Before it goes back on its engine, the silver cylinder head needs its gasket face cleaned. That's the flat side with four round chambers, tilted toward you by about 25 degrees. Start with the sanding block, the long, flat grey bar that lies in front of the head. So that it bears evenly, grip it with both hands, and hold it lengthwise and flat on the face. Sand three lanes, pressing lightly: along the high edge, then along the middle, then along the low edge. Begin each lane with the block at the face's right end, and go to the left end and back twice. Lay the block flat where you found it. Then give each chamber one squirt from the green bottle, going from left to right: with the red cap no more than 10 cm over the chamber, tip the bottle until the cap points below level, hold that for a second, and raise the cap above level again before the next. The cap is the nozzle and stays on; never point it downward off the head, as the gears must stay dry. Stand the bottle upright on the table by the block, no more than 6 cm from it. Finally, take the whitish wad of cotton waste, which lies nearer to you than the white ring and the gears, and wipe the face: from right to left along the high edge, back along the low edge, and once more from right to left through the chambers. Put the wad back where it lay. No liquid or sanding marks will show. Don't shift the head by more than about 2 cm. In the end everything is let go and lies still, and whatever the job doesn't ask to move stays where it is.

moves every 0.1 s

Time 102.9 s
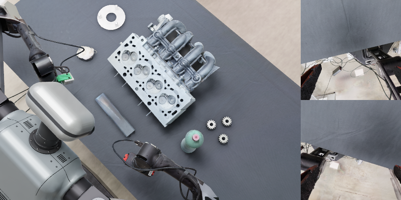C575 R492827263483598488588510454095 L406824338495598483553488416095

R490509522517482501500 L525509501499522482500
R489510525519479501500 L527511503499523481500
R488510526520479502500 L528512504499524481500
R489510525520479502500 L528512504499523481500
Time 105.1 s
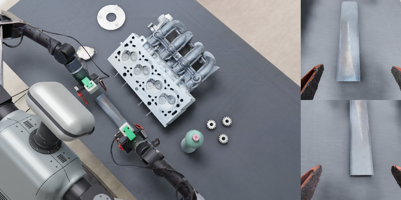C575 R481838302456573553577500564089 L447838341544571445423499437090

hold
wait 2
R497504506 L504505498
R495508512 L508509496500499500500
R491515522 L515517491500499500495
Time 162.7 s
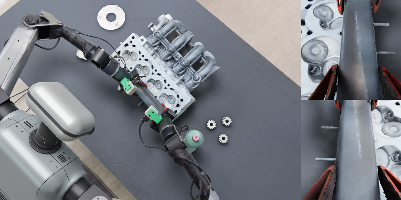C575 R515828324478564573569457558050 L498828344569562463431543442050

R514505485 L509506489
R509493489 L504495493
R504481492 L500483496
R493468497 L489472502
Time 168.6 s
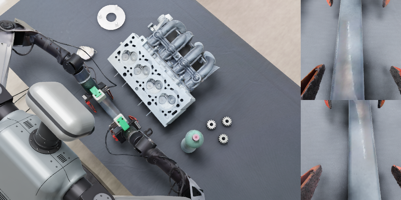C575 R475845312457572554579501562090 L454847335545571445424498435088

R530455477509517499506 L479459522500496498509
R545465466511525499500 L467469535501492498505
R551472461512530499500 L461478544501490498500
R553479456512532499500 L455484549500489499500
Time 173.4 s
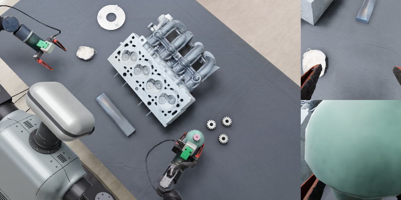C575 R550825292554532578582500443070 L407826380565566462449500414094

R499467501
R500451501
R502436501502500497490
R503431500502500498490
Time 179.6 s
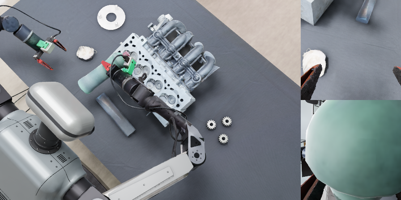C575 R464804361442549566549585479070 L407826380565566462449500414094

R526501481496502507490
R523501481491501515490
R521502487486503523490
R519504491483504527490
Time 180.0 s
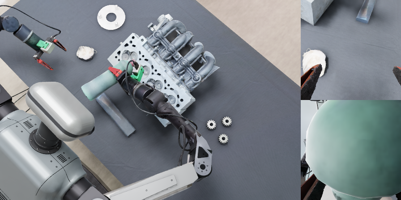C575 R468802354432544559533590470070 L407826380565566462449500414094

R514504496483503527490
R509505500483503526490
R506505502487503520490
R503506501491501513490
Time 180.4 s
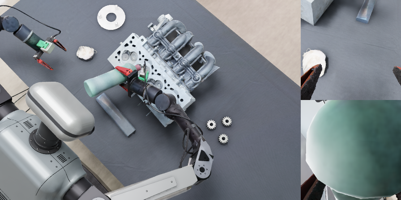C575 R472802353420529553498587450070 L407826380565566462449500414094

R500505499495500506490
R500504500
R502504500
R502504500
R501504500
R501504500
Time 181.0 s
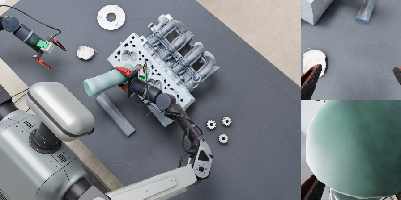C575 R472802353419527552495585448070 L407826380565566462449500414094

R501503500
R501502500
hold
hold
R500501499503500496490
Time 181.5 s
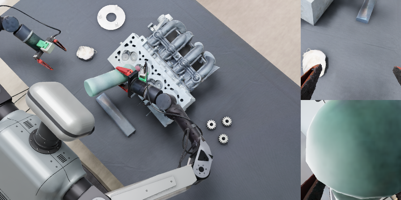C575 R472803353420528552496585448070 L407826380565566462449500414094

R500501500505500492490
R500499499510500484490
R501496500515500476490
R506494496518499473490
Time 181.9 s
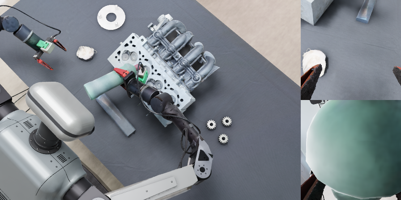C575 R472805353429540557519590461070 L407826380565566462449500414094

R510494493519499471490
R514496486516500475490
R517494482514500479490
R520496479508500489490
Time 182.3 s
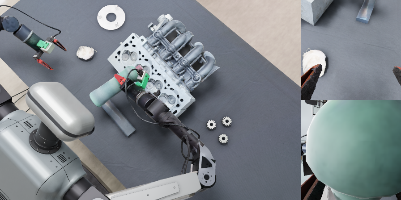C575 R476805348442549565548585478070 L407826380565566462449500414094

R522496478503500496490
R522496479496501508490
R520496480491502516490
R518497487487503523490
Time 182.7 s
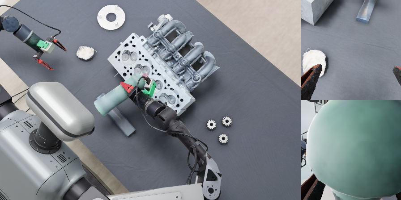C575 R482804339435546560537589472070 L407826380565566462449500414094

R516499490484503527490
R511499496483503528490
R506501499484502527490
R503501501488501519490
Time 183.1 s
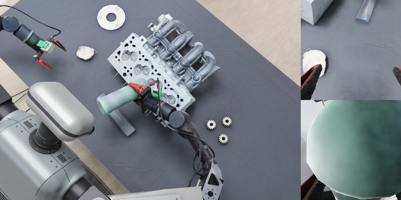C575 R485803337422532554505589454070 L407826380565566462449500414094

R500501501492500513490
R499499500497500506490
hold
hold
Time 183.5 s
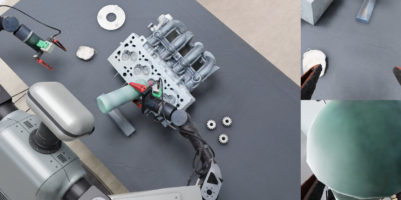C575 R485803337419527552496585448070 L407826380565566462449500414094

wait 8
R500500500502500496490
R500500500505500492490
R499498499510499483490
R501498500514500476490
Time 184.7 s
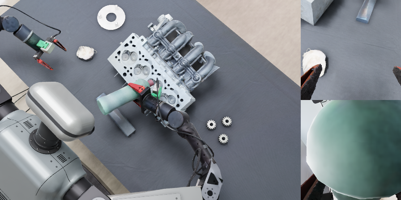C575 R485805337425536555511589456070 L407826380565566462449500414094

R504495496517499473490
R507495492518499472490
R513496487516500475490
R517495483514500478490
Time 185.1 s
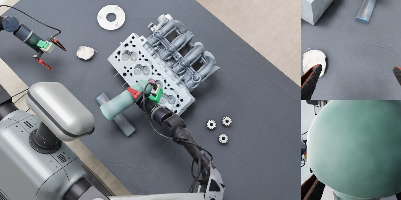C575 R488805334440548564544587476070 L407826380565566462449500414094

R520496479508500488490
R521497478503500496490
R521498480496501508490
R518497481491501516490
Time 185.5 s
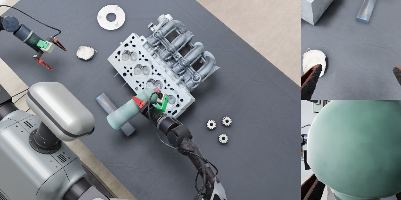C575 R494804325438547563543587477070 L407826380565566462449500414094

R517499486486503523490
R514501489483503527490
R508501495483502528490
R504501499484501526490
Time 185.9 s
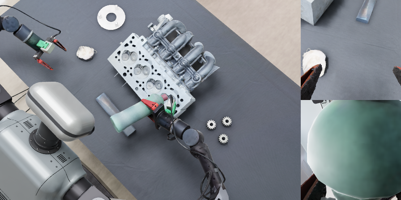C575 R499803321424535555508589456070 L407826380565566462449500414094

R499501501489500519490
R497501501493499513490
R498501500496499506490
hold
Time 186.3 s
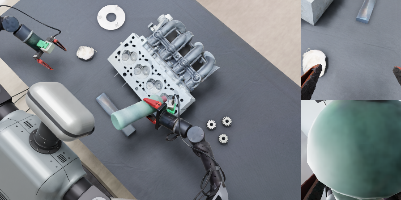C575 R499803321420528553495585448070 L407826380565566462449500414094

hold
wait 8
R500500500503500496490
R500500500506500492490
R500499500510500485490
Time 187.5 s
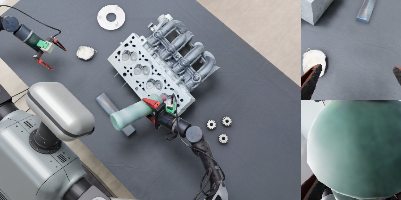C575 R498804321422532553503588452070 L407826380565566462449500414094

R501498499513500479490
R502497499515500474490
R502497499517500472490
R501496498518501471490
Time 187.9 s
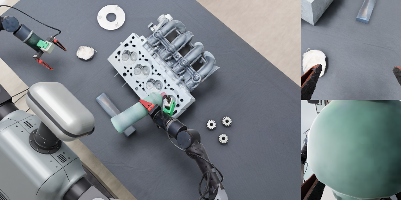C575 R499805322437547562537588471070 L407826380565566462449500414094

R501496496518501471490
R499495489517502471490
R498495484516503471490
R496495476515504469490
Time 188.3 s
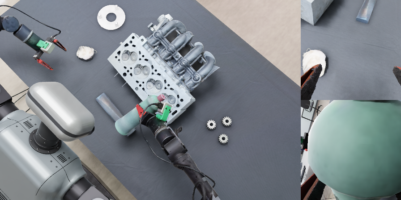C575 R499804318463554575571569486070 L407826380565566462449500414094

R495498472514506470490
R492498470514505471490
R492499470513505471490
R491501470513506471490
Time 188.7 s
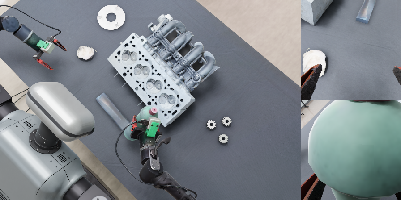C575 R499803308495548588594533488070 L407826380565566462449500414094

R489503470513506471490
R488519473510505476490
R487533477509503482490
R490543484504502491490
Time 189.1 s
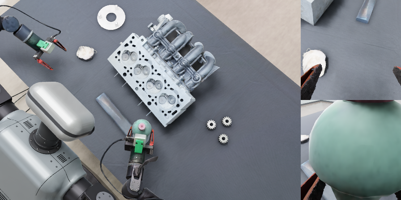C575 R497811299515532594599502483070 L407826380565566462449500414094

R494546490500501497490
R496533497
R496523499
R497513500
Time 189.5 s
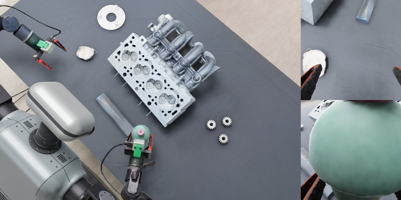C575 R497823298516532593598500483070 L407826380565566462449500414094

R498509500
R499507499
R499506498
R499506497499500500526
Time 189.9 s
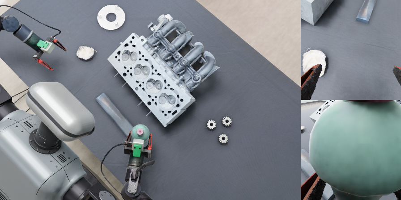C575 R496824298516530594599500483072 L407826380565566462449500414094

R499506497499500500526
R499505497499500500521
R499501498
R499501499
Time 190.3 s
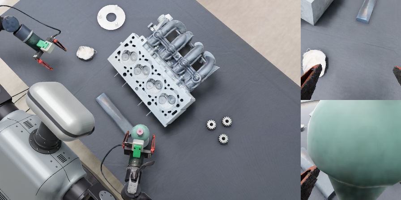C575 R496825298516530594599500483094 L407826380565566462449500414094

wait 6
R499496493 L504502504500498500500
R498492487 L508505508500496499500
R496486475 L514510515499493498500
R495482468 L519514519498491498500
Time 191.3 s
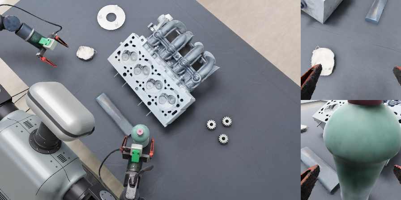C575 R495821292516530594599500484094 L410828386569565468457502410094

R502479461496501500500 L524519523498489498500
R508476459494502501500 L528522526498487498500
R520475462492502500500 L527521523497488498500
R527478467490502500500 L524518519498490498500
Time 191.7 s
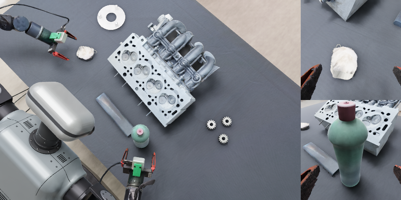C575 R498813277515537591598502482094 L419835397576562481474501403094

R527482476491503499500 L518514513498493499500
R521484483494503498500 L513511508498495499500
R510490492 L508507503
R505495497 L503504499
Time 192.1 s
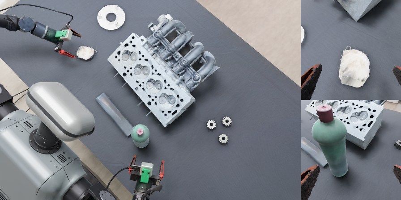C575 R504809271519544588598499480094 L424838401578561485480500402094

R501497501 L501502498
R500498501 L501502498
R500498501 L501502498
R499498501 L501502498
